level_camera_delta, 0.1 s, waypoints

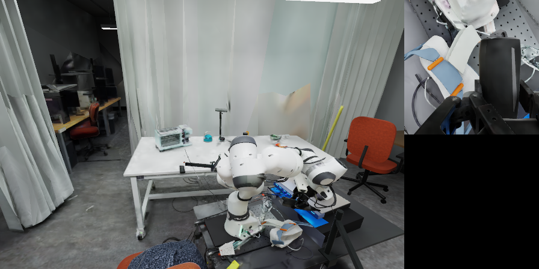R 508 722 864, -39 89 26, 19 -20 96, 47. Camera 926, 0 34 94, 100 0 0

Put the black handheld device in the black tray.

R527504527498509498459
